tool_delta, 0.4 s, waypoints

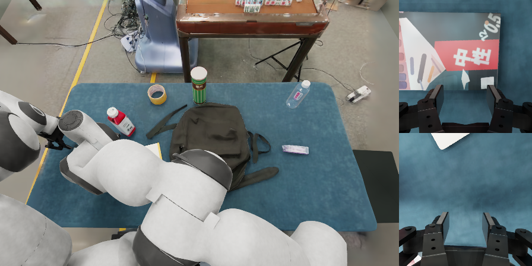R -428 798 268, -16 99 6, -24 2 -97, 39. L -602 801 313, 16 99 -4, -24 0 -97, 50. Camera 851, -2 92 40, 100 2 0

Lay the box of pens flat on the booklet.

R494494513501500500491 L473488519500503500501
